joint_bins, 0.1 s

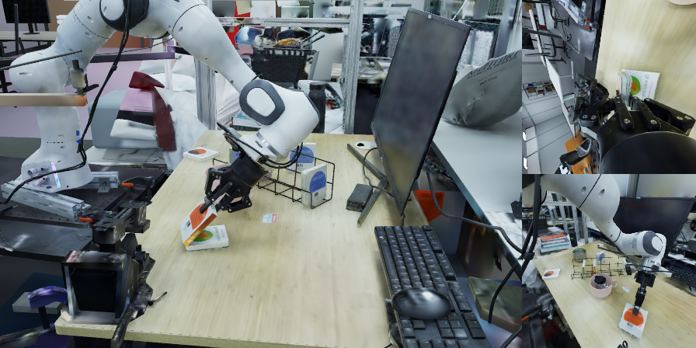R joints 0 48 -18 -83 -13 93 55, 507 -238 81, -66 -26 -70, 65 26 -71, 19. Camera 807 -1153 569, -17 91 -38, 98 18 0

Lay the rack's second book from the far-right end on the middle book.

128 128 128 128 128 128 128 1
